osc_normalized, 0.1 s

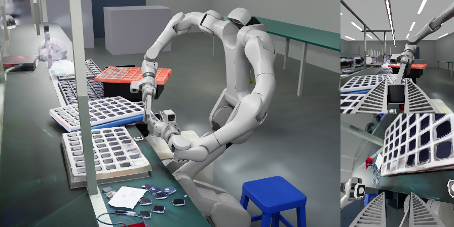R 415 -150 151, 28 78 -55, 6 -59 -81, 52. L 419 14 214, 0 -99 10, -100 -1 -1, 36. Camera 950 1690 861, -32 -88 -34, -94 34 0

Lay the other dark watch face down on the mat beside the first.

[-0.011, 0.027, 0.023, 0.129, 0.007, -0.007, 0.10, -0.034, -0.040, 0.007, -0.018, 0.006, 0.003, 0.44]
